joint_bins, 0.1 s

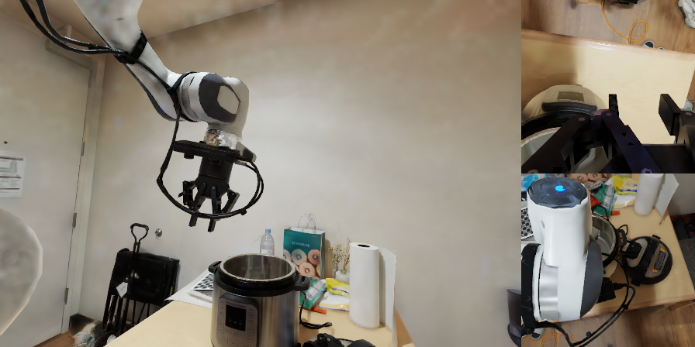R joints 4 -28 -7 -140 7 108 -15, 383 11 399, -7 17 -98, -18 97 18, 43. Camera -31 -299 487, 92 38 8, 37 -93 4

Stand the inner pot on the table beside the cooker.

128 133 127 131 130 130 128 128
